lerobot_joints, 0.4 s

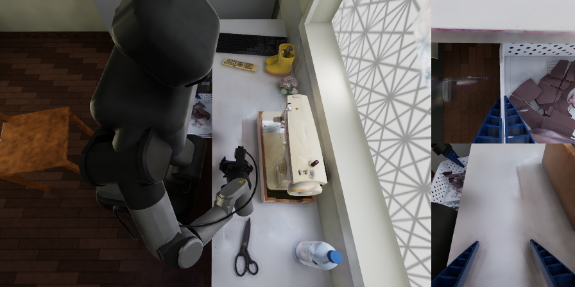R joints -25 -40 53 -91 94 -48 20, 227 5 24, -13 72 -68, 99 10 -8, 80. L joints 52 42 -17 -94 -47 -2 0, -9 378 -65, 43 -2 -90, 15 -98 10, 3. Camera 194 -336 980, -6 39 -92, 99 15 0
{"right_j1.pos": -24.7, "right_j2.pos": -40.1, "right_j3.pos": 53.0, "right_j4.pos": -90.7, "right_j5.pos": 94.4, "right_j6.pos": -47.9, "right_j7.pos": 19.8, "right_grip.pos": 79, "left_j1.pos": 52.2, "left_j2.pos": 42.4, "left_j3.pos": -17.0, "left_j4.pos": -93.8, "left_j5.pos": -46.9, "left_j6.pos": -1.8, "left_j7.pos": 0.2, "left_grip.pos": 3}

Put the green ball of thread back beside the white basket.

{"right_j1.pos": -17.6, "right_j2.pos": -57.4, "right_j3.pos": 35.8, "right_j4.pos": -94.8, "right_j5.pos": 84.2, "right_j6.pos": -54.7, "right_j7.pos": 10.7, "right_grip.pos": 79, "left_j1.pos": 52.2, "left_j2.pos": 42.4, "left_j3.pos": -17.0, "left_j4.pos": -93.8, "left_j5.pos": -46.9, "left_j6.pos": -1.8, "left_j7.pos": 0.2, "left_grip.pos": 0}
